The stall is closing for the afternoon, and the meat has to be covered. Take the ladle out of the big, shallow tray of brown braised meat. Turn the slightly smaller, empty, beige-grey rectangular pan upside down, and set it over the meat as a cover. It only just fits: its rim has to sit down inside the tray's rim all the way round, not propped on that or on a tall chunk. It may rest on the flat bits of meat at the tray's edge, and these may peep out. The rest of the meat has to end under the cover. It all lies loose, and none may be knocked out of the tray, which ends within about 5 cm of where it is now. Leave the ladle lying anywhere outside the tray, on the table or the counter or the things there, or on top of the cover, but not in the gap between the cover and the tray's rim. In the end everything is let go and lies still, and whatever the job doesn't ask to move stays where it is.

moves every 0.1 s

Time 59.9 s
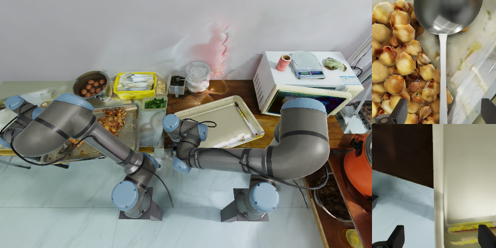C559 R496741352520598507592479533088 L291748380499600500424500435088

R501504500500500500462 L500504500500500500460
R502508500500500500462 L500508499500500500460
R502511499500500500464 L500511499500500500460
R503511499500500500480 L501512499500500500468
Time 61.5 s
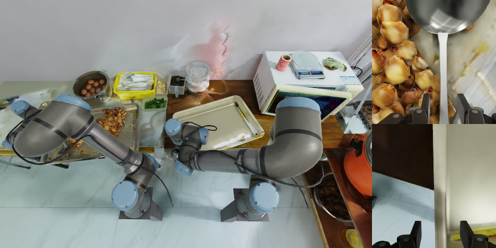C559 R497749352519598507592479533051 L291756380499600500423500436036

R501503500 L500504500
R501503500 L500504500
R502504500 L500503500
R501504500 L501503499
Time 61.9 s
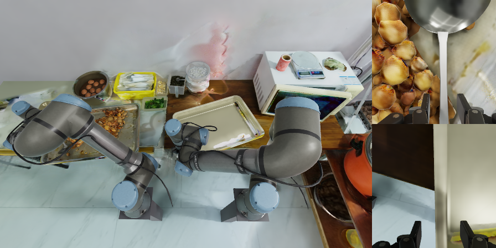C559 R497750352519598507592480533051 L291757380499600500423500436036

R502504500 L501503499
R501503500 L501503499
R501503500 L500503500
R501503500 L500504500
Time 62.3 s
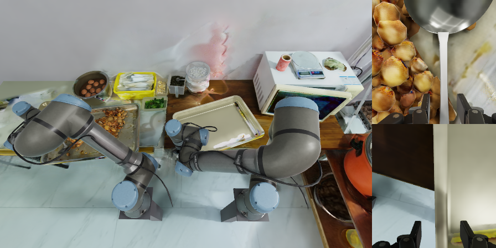C559 R498750352519598507592480533051 L291758380499600500423500436036

R501503500 L500503499
R501502500
hold
hold
hold
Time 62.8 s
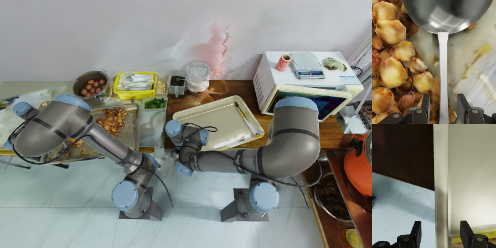C559 R498751352519598507592479533051 L291759380499600500423500436036

R501500500500501500460 L500500500500500499464
R501500500500501500460 L500500500500500500464
R500500500500501500460 L500500500500500500466
R500500500500500500467 L500500500500500500483
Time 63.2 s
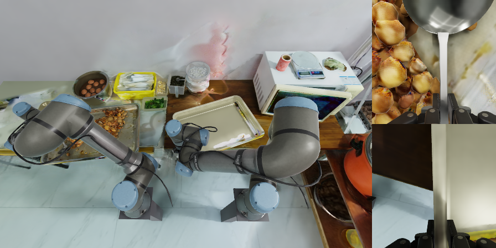C559 R498751352519598507592479533017 L291759380499600500423500436013

R500500500500500500482 L501500500500500499487
R500500500500500500485 L501500500500500499487
R500500500500500500485 L500500501500500500487
R500500500500500500485
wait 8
R501487500499500503490 L500493500
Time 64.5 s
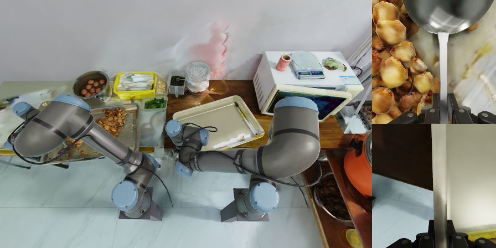C559 R498751352519598507592480533016 L291759380500600500423500436013

R502474501498500506490 L500486500
R505456502497500510490 L500475500
R507449503496500512490 L499469500
R510444504496500514490 L509466496501494501490
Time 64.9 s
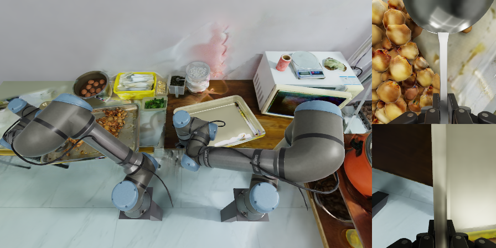C559 R500739352510599503594489533016 L291753380500600500423500436013

R512444504496500514490 L519467493500487501490
R514445505496500514490 L531467489500480500490
R516445506496500513490 L533467489500478500490
R518447507496500514490 L535467487500477500490
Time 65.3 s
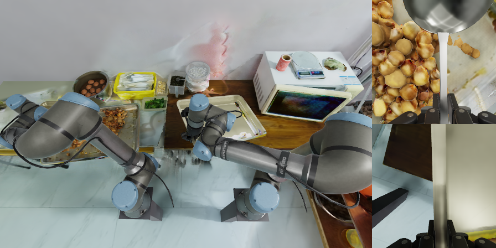C559 R506717354492600497594509533016 L301740376500600500441500419013

R520447507496500514490 L535467488500477500490
R523448508496500514490 L536467487500477500490
R525449508496500513490 L536468487500478501490
R527452509496500513490 L535468488500478501490
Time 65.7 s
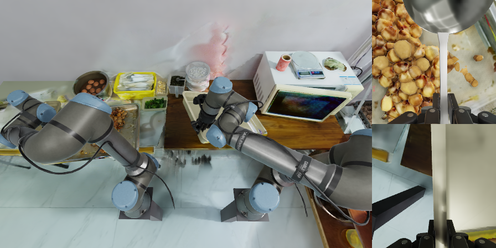C559 R514699358476597491591526532016 L314729373500600500466500406013

R527454509496500513490 L534469488500478500490
R523463508497500511490 L528474490500482500490
R519471506498500508490 L522480492500486500490
R509484503499500504490 L511490496500493501490
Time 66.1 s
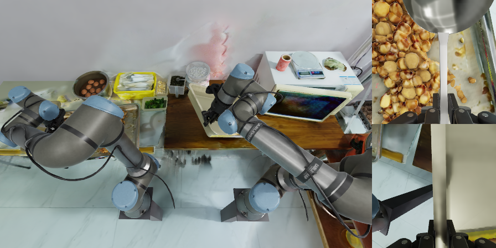C559 R521688360465593487587538531016 L323721370500600500485500401013

R504492501 L505495498500497500490
R499498500
hold
hold
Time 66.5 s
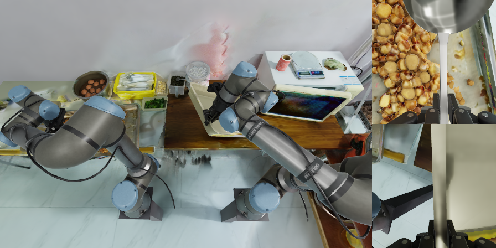C559 R523687361464592487587539531016 L324720370500600500488500401013

hold
L500500501
L503501502501499500490
L507502505501497500490
L512504507500494500490
L515504510500493500490
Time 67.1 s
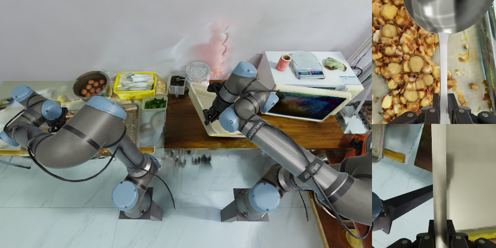C559 R522686361464592486587539531016 L327721372500600500492500400013

L519505512500491500490
L523506514500490500490
L527508516500488500490
L530509517500487500490
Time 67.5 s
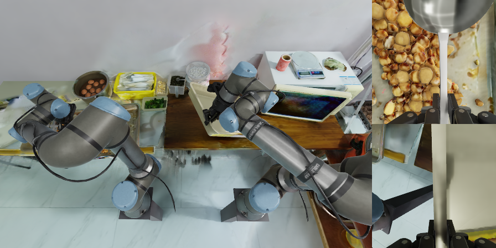C559 R522686361464592486587539531016 L335723377500600500505500400013

L533509517500486500490
L536509518500485500490
L539510517500484500490
L541511517501482500490
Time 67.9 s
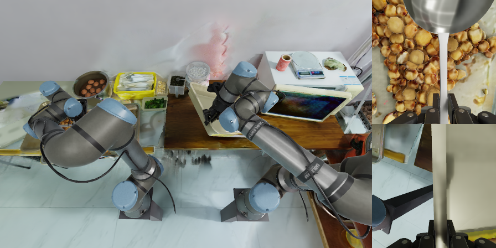C559 R522686361464592486587539531016 L347727384500600501524501403013

L544512516501481500490
L546512516501481499490
L548513515500481499490
L549513513500480499490
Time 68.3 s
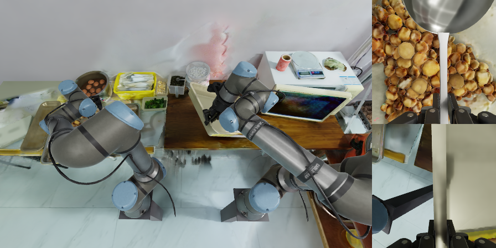C559 R522686361464592487587539531016 L364731390501600501546501411013

L550513511500479500490
L551513509501479500490
L552513507501479500490
L552513504500479500490
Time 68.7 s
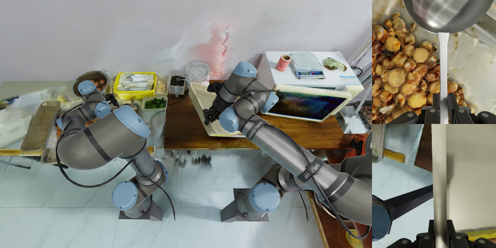C559 R522686361464592487587539531016 L382736394501600502568501426013

L551512502500479499490
L550513500500479499490
L549513498501479499490
L549512496501479500490
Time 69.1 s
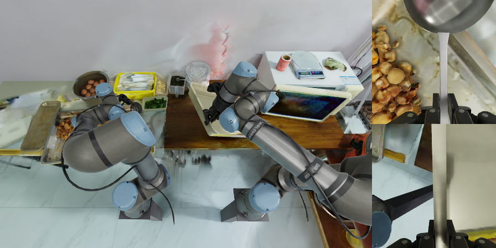C559 R522686361464592487587539531016 L400741395501600503584501446013

L547511494501480500490
L545511493500481500490
L543511491500481500490
L541511490500482500490
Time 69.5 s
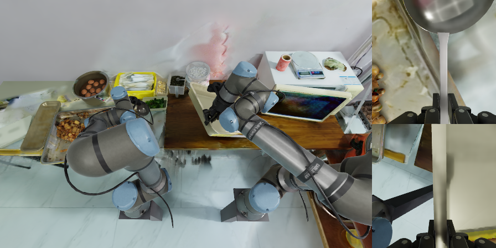C559 R522686361464592487587539531016 L416745393500600503595501468013

L538510489501483500490
L535509489500484499490
L532508488500485499490
L529508488500486499490
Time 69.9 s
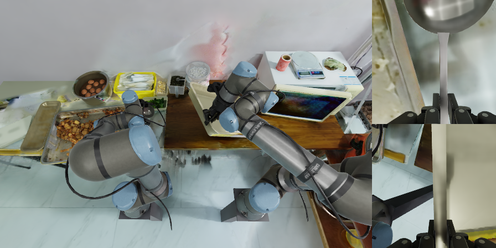C559 R522686361464592487587539531016 L427748390500600504599500485013

L527508488501487500490
L523506489501488500490
L520505490500490500490
L516504491500492500490
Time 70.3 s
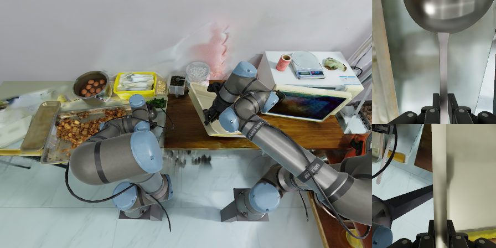C559 R522686361464592487587539531016 L437751386500600504600500501013

L513504493500493500490
L509503494500495500490
L505501497500497500490
L502500498
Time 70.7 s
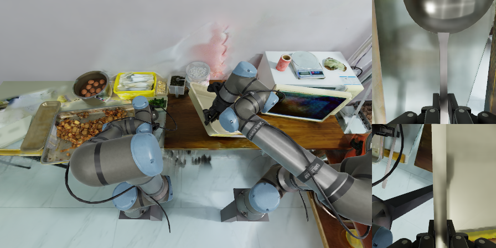C559 R522686361464592487587539531016 L440752384500600504600500507013

hold
hold
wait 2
L500504500
L500508500
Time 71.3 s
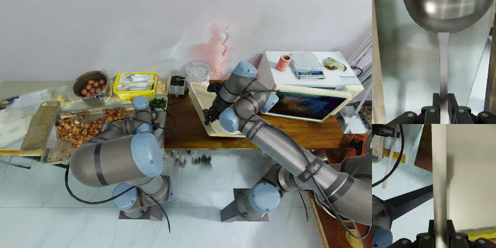C559 R522686361464592487587539531016 L440752384500600505600500507013

L500511500
L500510500
L500509500
L500508500
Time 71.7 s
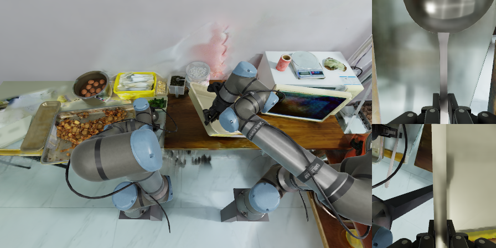C559 R522686361464592487587539531016 L440755384500600505600500507013

L500508499
L500507499
L500507499
L500506500
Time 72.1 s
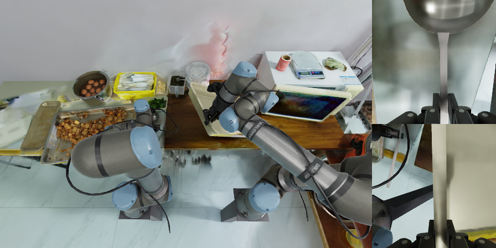C559 R522686361464592487587539531016 L440757384500600505600500507013

L500505500
L500504500
L500504499
L500505499
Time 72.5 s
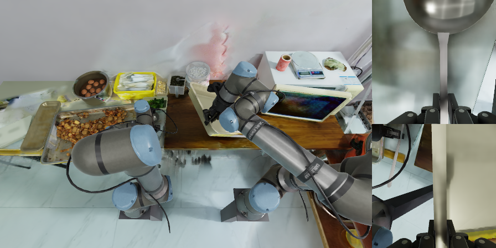C559 R522686361464592487587539531016 L440759384500600505600500507013

L500504499
L500504500
L500504500
L500504500
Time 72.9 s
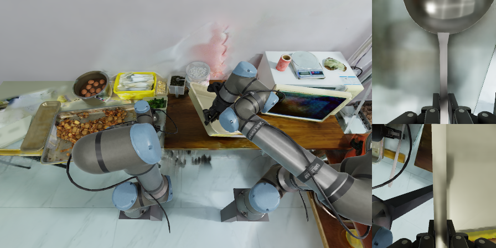C559 R522686361464592487587539531016 L440760384500600505600500507013

L500504500
L500503499
L500504499
L500504499
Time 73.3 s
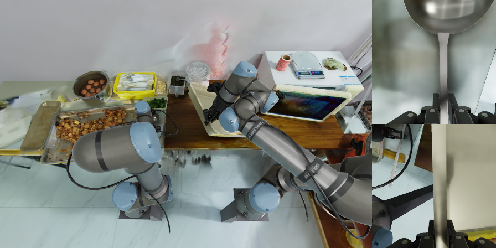C559 R522686361464592487587539531016 L440761384500600505600500507013

L500504500
L500503500
hold
hold
